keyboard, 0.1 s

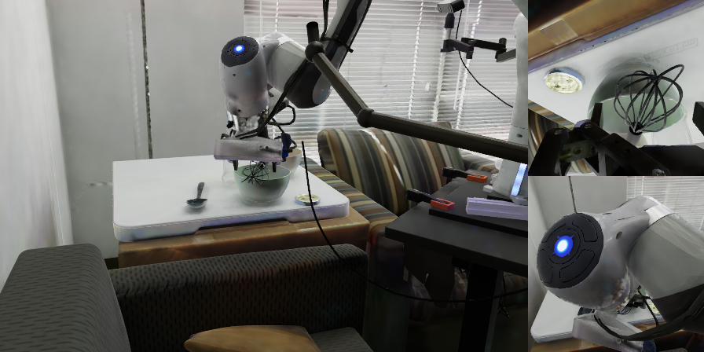R -17 295 1057, 8 80 59, -99 0 14, 88. Camera 405, 0 28 96, 100 -1 0

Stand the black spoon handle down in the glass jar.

> r8 x1
